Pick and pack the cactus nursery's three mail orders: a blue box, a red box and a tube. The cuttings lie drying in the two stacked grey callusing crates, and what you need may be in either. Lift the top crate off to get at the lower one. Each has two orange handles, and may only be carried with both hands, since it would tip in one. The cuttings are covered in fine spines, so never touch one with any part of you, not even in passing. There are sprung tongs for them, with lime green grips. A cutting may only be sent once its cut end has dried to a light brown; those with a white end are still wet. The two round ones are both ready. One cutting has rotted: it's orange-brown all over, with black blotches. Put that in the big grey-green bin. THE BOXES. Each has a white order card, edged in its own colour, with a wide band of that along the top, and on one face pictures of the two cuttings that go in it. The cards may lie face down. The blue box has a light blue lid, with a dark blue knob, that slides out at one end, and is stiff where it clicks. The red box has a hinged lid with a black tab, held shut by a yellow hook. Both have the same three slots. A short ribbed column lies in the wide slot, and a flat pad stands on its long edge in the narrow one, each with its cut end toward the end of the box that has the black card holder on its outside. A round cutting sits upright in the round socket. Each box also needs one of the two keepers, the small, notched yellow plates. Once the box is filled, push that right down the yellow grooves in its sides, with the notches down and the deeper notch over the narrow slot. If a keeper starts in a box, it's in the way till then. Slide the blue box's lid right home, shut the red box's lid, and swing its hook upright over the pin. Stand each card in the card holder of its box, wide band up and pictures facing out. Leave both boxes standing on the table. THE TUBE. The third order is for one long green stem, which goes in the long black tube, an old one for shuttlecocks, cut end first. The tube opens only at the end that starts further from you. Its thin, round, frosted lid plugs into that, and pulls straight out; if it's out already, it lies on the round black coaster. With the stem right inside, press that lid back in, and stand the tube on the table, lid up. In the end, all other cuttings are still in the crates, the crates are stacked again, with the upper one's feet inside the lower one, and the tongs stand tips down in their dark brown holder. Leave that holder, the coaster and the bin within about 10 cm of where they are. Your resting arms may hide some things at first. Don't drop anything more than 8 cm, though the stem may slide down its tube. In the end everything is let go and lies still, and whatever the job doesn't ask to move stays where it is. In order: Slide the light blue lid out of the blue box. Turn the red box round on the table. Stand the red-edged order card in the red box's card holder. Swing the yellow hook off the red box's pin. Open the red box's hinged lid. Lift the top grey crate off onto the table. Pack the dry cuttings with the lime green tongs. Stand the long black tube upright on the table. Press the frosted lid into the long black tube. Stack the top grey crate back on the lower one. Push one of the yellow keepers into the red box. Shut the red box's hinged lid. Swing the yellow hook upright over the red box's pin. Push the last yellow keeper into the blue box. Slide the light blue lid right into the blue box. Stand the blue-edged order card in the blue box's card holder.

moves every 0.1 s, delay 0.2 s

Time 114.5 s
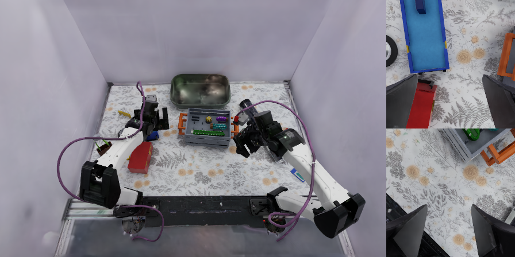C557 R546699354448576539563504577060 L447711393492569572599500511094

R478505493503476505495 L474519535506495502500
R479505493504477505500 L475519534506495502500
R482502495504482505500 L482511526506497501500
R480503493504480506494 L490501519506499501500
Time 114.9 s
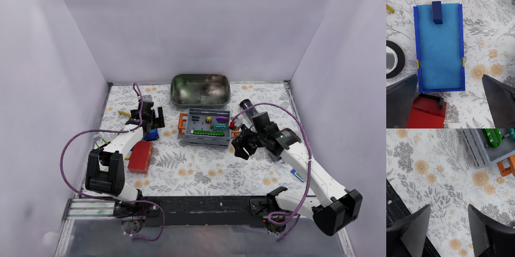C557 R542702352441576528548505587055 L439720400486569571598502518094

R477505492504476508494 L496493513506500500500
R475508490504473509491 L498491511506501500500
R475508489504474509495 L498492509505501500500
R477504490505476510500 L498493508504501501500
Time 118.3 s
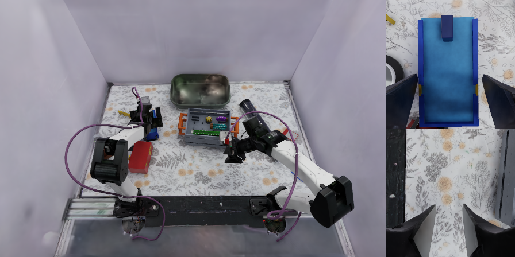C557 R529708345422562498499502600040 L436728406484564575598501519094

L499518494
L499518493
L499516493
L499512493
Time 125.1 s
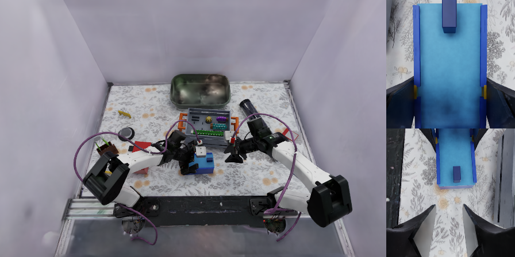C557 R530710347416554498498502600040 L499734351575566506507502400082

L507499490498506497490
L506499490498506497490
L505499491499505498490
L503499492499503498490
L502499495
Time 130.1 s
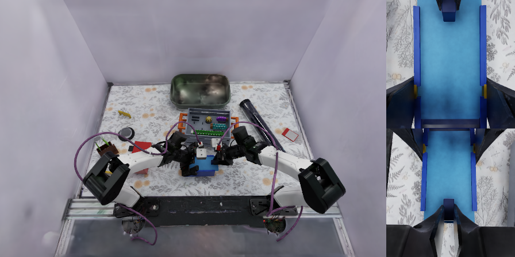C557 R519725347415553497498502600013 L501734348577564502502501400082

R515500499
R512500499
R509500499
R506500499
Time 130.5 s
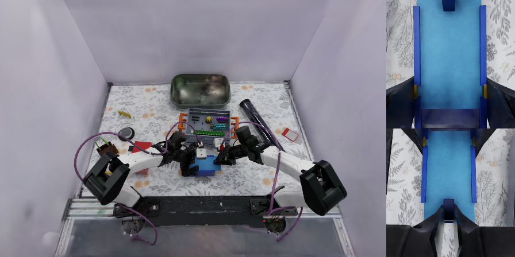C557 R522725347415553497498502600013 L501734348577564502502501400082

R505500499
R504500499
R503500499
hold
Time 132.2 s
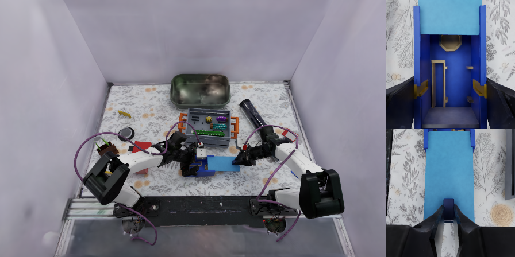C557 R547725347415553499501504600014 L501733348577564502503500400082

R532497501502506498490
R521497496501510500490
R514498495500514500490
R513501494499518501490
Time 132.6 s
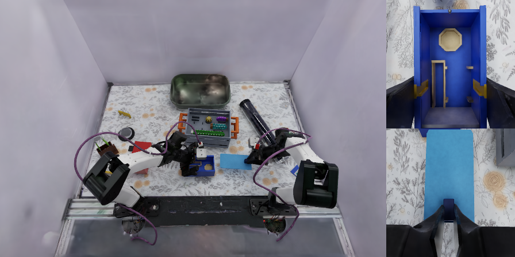C557 R560726349418556508510501599013 L501733348577564502502501400082

R514503498498522502490 L499485500
R514503501498523503490 L497470500499498500490
R508501503498517503490 L497471500
R508500504498515504490 L489464503502492498490
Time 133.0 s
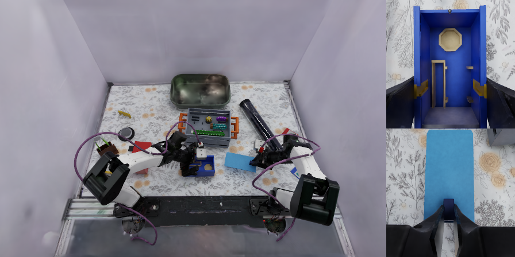C557 R565728347422558524529499596013 L500733347576566501502499400082

R508501504498516504490 L481463504503486498490
R508502503498515504490 L479468504502484498490
R508501502499516504490 L472468507502479499490
R510500504499517504490 L467472507501476500490
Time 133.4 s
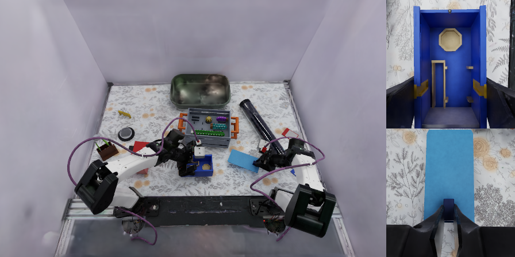C557 R569729347427558537544499590013 L496722345576565505507500400082

R508501503499515505490 L470481507500478501490
R510501504500517505490 L469482510500476500490
R511501504500518505490 L468484512500474500490
R513506504501520506490 L467489518500470501490
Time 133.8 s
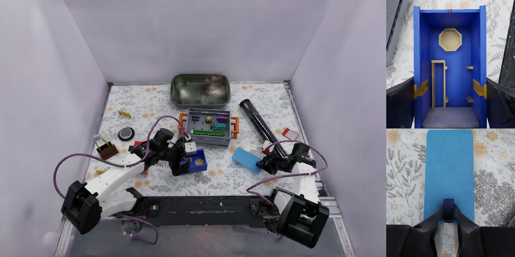C557 R573730347434557548558499581013 L488714345575564519523501403082

R514508505502520506490 L467490521501468501490
R509515505501514505490 L469492524501468500490
R504518505501508505490 L468495527501467500490
R500516506501503503490 L468495528501467500490
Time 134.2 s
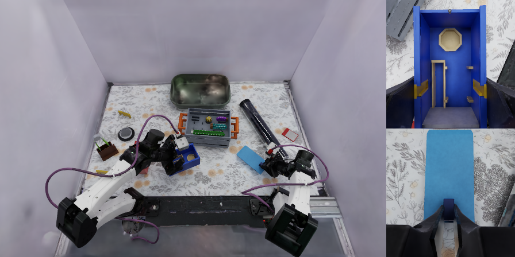C557 R577734347444556562574499567013 L479711347568565535546500411082

R499512507502501503490 L468494528502467500490
R500504508503500502490 L468493528503467500490
R499499508503499502490 L468491529504466499490
R498497506503499502490 L467489530505466499490
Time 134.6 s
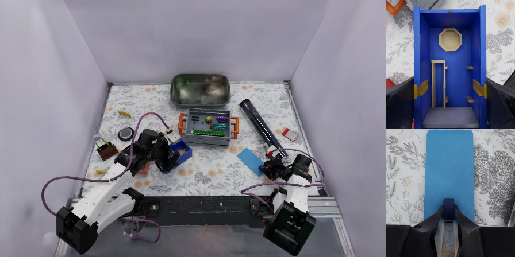C557 R578739347446556563576501565013 L471710351555567549567499426082

R497497505502499502490 L467487530505465499490
R497497504502499503527 L467486531506465499490
R497497504501499503527 L467484531507465499490
R500483500501499503525 L469481534508465499490
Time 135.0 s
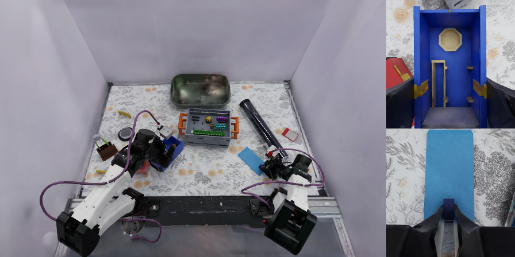C557 R578739348446555564576500565014 L462711354539569560584500446082

R501469495501499503500 L471479537508465499490
R501468495 L479479533509472498490
R502460493502497501500 L483479535510472498490
R498460488500496503500 L485481537510470499490
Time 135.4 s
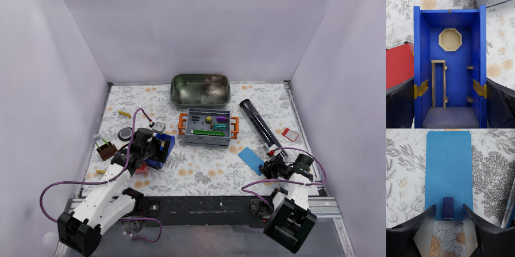C557 R580734348447555565578500563040 L456710359522571567595501468082

R497467488499496503500 L488480535511475499490
R494477491499496503500 L489477539512473499490
R489491491499495504500 L490477540513472498490
R490495493499497504500 L489475544513468499490
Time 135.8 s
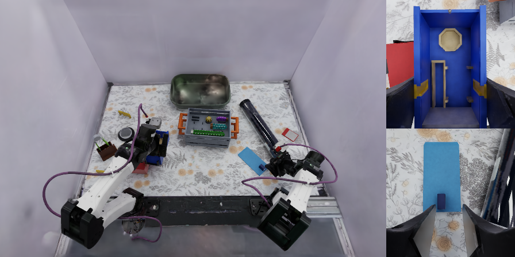C557 R583725347448555566578498563040 L452712362507573568599503486082

R493493497500497503500 L488476546514466499490
R494493498501497502500 L487477545514464499490
R496493499 L485478544514464500490
R498494501 L485478543514463500490
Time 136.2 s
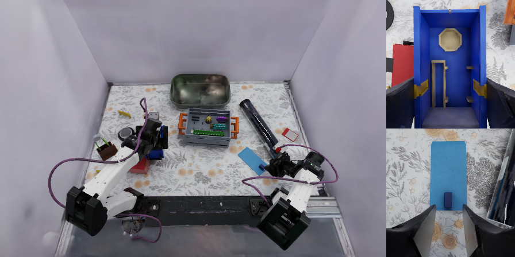C557 R581726345445555563576501565040 L451711370490573567599505509082

R499496501 L483480540513463501490
L482482537512463502490
L481483535511464503490
L480484534511464504490
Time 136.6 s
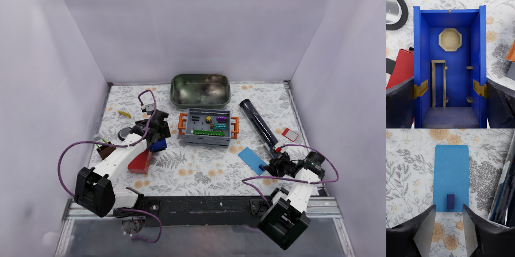C557 R580724345444553563575501566040 L450709379472572564593504536082

L478484532510464505490
L477485530510464506490
L475486529509464507490
L472488527509463507490
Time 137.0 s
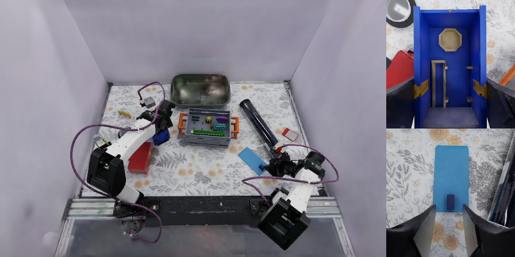C557 R580724345444553563575501566040 L450708387457572555581503559082

L470489526508463508490
L471498522507464509490
L472507519506466510490
L474520515505468511490
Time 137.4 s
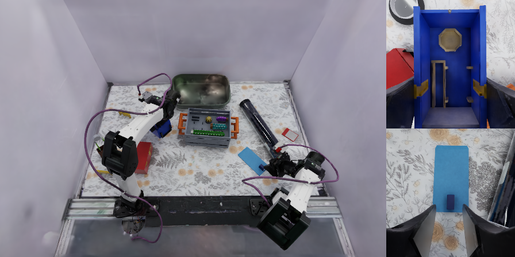C557 R580724345444553563575501566040 L449709395444572540560502580082

L475529512505470511490
L477521510506477512490
L478519509506479512490
L478513510507482512490
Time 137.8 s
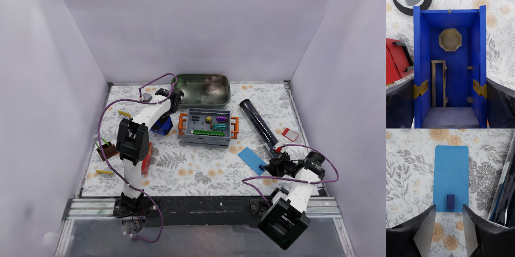C557 R580724345444553563575501566040 L448720399435572523538505593082

L479511512507483511490
L478511510506486512490
L478508506504490512490
L479505505504493511490
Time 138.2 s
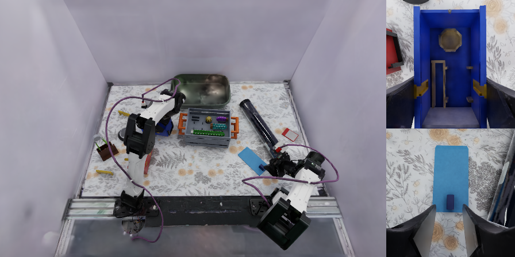C557 R580724345444553563575500566040 L448728401432572514523504597082

L480502504503496511490
L480501504503497511490
L480503504503497511490
L481504504503498511490
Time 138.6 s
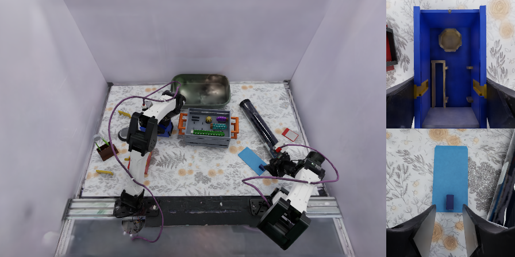C557 R580724345444553564575500566040 L448731402431571511519503598082

L481505504503498511490
L481507503502499511490
L480507502501499511490
L481506501501499511490
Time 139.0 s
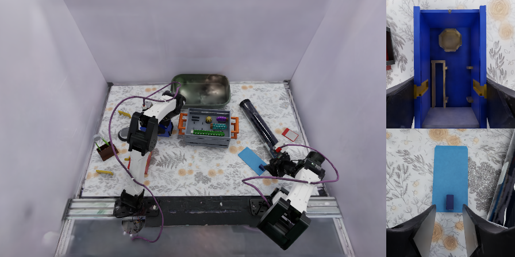C557 R580724345444553564575500566040 L448732402430571511517501598082

L481506501500499510490
L481506500500499510490
L481506500500499510490
L481506500500499510490
L483505500500499509490
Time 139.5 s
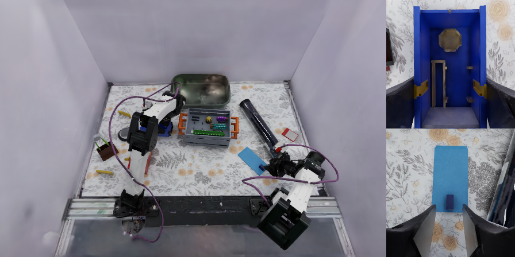C557 R580724345444553564575500566040 L447732403429570512518501598082

L486503500500499507490
L491501499500500505490
L496499499
L498499498
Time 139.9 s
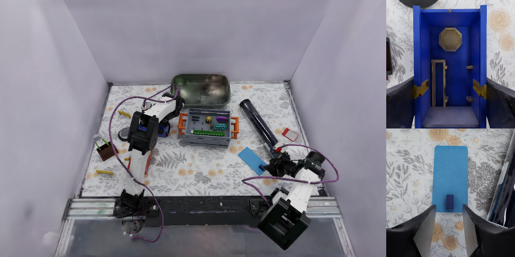C557 R580724345444553564575500566040 L443734403425565511516501599082

L498499498
R511494507495500497505 L498499498499501502514
R522487514490499495505 L498499498499501502512
R529482518488499493500 L499499498499500501511
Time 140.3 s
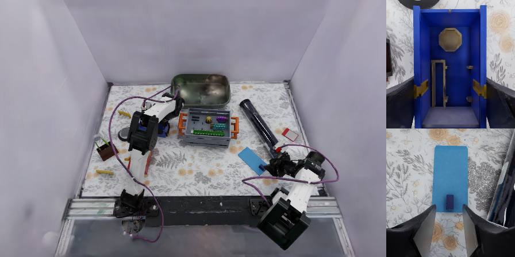C557 R581724346444554563575500566040 L443734403425565512516501599082

R531485520486498492506 L501483500
R529491517485499491506 L502467500
R528492516484498490505 L502453501
R519495509487499492500 L503458502
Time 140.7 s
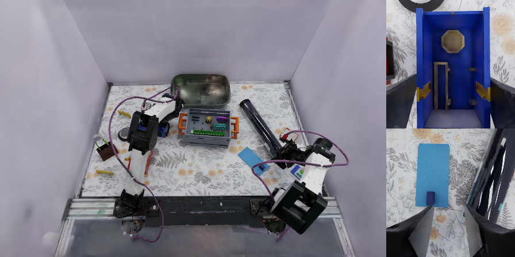C557 R591718354447564556574503567049 L442733402423563510516504599093

R520498510487499492506 L501459494498503496500
R522500512486499492506 L499461485495505494500
R527499519485499491500 L498455482493507491500
R530501524485499489506 L499454479493509488500
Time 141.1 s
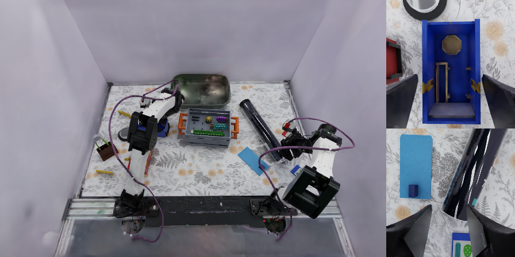C557 R598715361452574547573504568055 L442726402423563509517506598093

R529503523485499489505 L500458474490511486500
R528505522485499489500 L502467473489512486500
R528508524484499488506 L504478472487513486500
R526510524484498488506 L504485472486514486500
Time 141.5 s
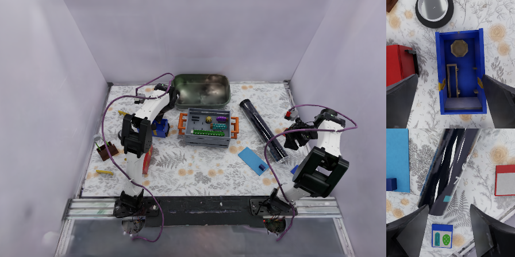C557 R608715372459583538572504569060 L439715398428569510524510597093

R524511523485498487500 L505488474486514486500
R524513523486498487506 L505488476488515486500
R524515523486499486505 L506488479490515485500
R523516524486499487500 L507489479491515485500
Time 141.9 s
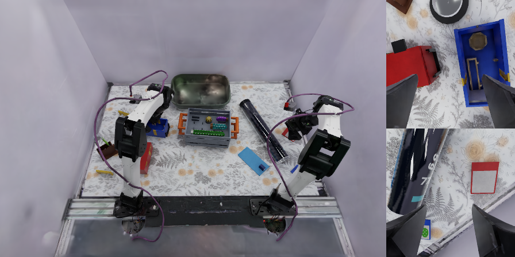C557 R617718384469591527570503571067 L437714390434575506534523591093

R520522522486499487500 L507489480492516485500
R518527519487499487500 L507490481493517484500
R515527514488499488500 L507491482494517485500
R510517505491499491500 L507490481494519484500
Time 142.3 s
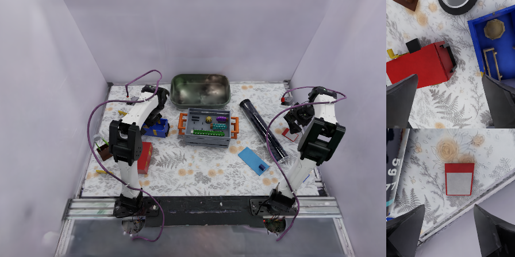C557 R623725395479596518569502572071 L435713383441581503546531583093

R506507499494500494500 L507490479493521483500
R503498494497500496500 L507491477493523481500
R502496495498500497500 L506491476493525481500
R501496495 L507491476494527480500
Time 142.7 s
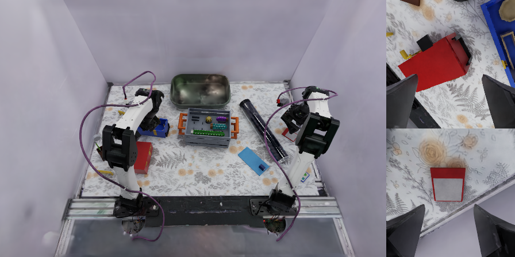C557 R625730397485598511569502573071 L434713376450586502561534572093

R500496495 L507492476495528480500
R500496496 L508492477497529480500
R499496497 L507493478498529480500
R498496498 L508493479500530481500
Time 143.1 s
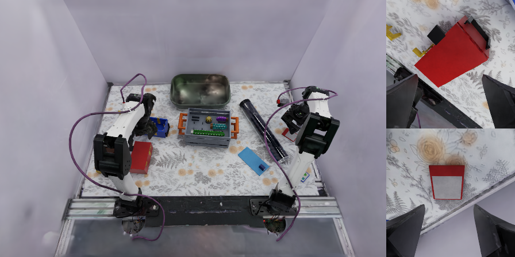C557 R626730397486599510569502573071 L431713367462592501578531554093

R499496499 L508493480501531481500
R499496500 L508497480503531482500
R500496500 L508499481504531482500
R500496501 L507506483506531483500
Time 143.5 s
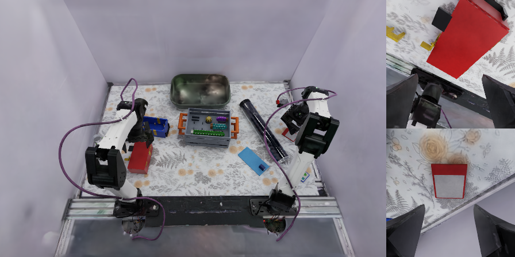C557 R626730396486599509569503573071 L430712358474597503591523533093

R500496501 L508509487507529484500
R500496501 L509509493508525485500
R500497501 L510508499509522487500
L510506504510519488500
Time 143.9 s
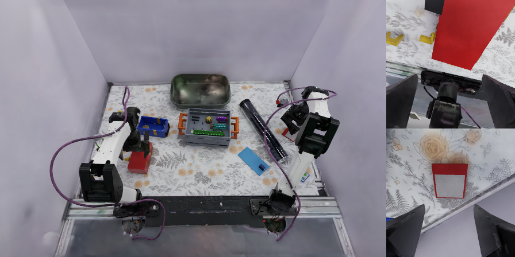C557 R626730396487599509569503573071 L428716349485599505598514512093

L510505505510516490500
L510503506510514490500
L510502507510512491500
L510502507509512491500
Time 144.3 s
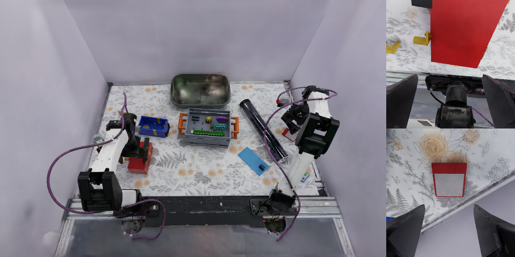C557 R626729396487599510569502573071 L427719346491599508600509500093

L510502507509511492500
L510501508509510492500
L511498510509508492500
L511496511508507493500
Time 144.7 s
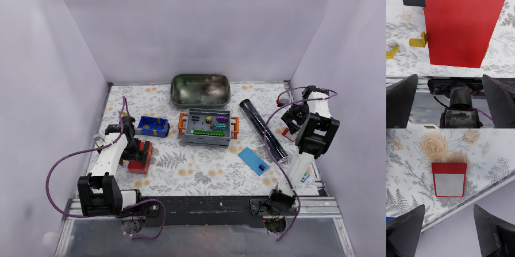C557 R626729396487599510569502573071 L427722345493599510600507494093

L511495512508506493500
L511495512508505493500
L511495511508505493500
L510495510507504494500
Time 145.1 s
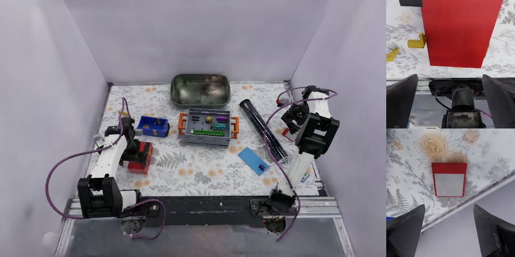C557 R626729396487599510569502573071 L427722345495599511599506492093

L508497507505503495500
L505499504502501497500
L503500503
hold
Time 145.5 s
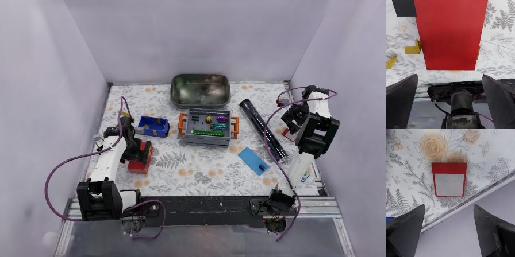C557 R626729396487599510569502573071 L429721347500598517599502489093

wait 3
L499510499
L499518498
L499524497
L499521497
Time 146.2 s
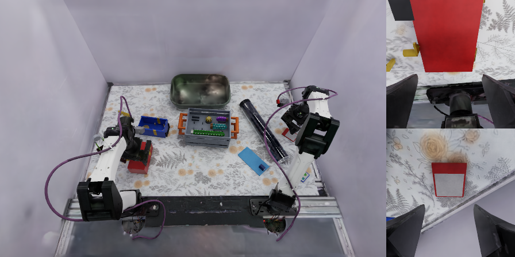C557 R626729396487599510569502573071 L430722347501598518599501489093

L499517500
L499514502
L499515501
L499514500
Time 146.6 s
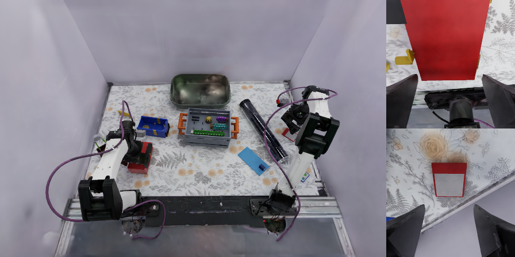C557 R626729396487599510569502573071 L430728347501598518599501489093

L499512500
L499511500
L499511499
L499511498
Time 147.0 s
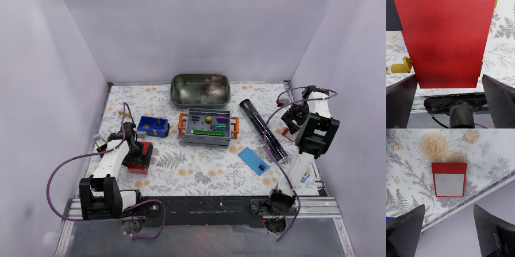C557 R626729396487599510569502573071 L430730347501598518599501489093

L499509498
L499506498
L499504498
L499504497
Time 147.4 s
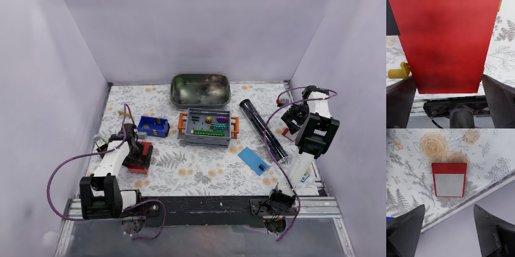C557 R625729396487599510569502573071 L430732347501598518599501489093

L499504497
L499504497
L499504497
L499502498
hold
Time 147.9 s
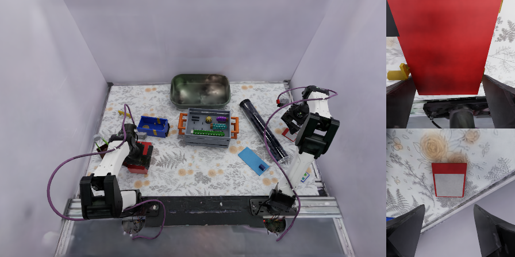C557 R625729396487599510569502573071 L430733347501598518599501489093

hold
hold
L499500500500499500477
L499500500500499500477
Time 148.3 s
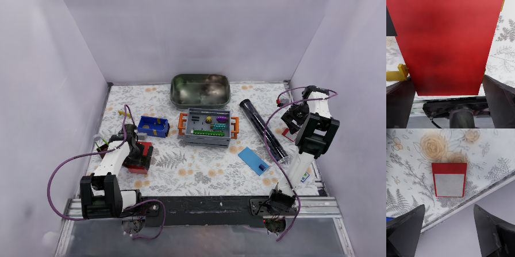C557 R625729396487599510569502573071 L430733347501598517599501489093

L499500500500499500483
L500500500500499500485
L500500500500499500485
L500500500500499500485
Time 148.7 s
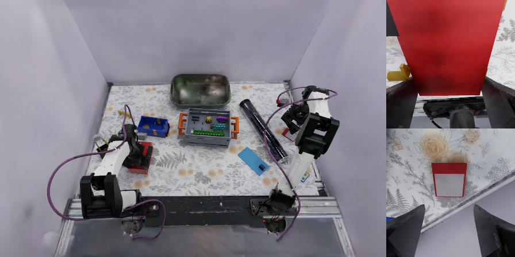C557 R625729396487599510569502573071 L430733347501598517599501489086

L503499500500492500490
L507499500500485500490
L510498500500480500490
L512497500500477500490
L513497500500476500490
L513497501500475500490
